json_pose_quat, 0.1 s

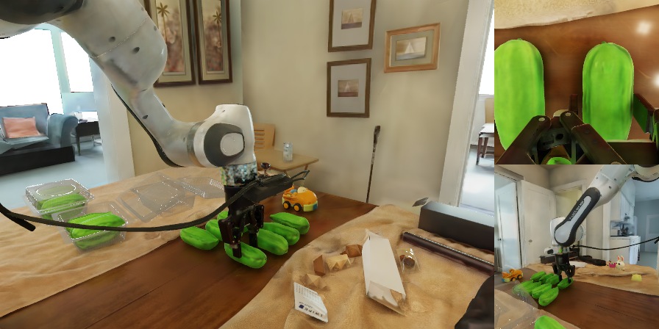R 642 64 35, 0 -12 -99, -99 -15 2, 58. Camera 201 -448 435, 64 72 -27, 75 -66 -2
{"arm": {"position": [0.642, 0.064, 0.035], "rotation": [0.047, 0.757, -0.650, 0.037], "gripper": 0.058}}

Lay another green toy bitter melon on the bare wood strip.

{"arm": {"position": [0.657, 0.068, 0.030], "rotation": [0.034, 0.766, -0.641, 0.040], "gripper": 0.064}}
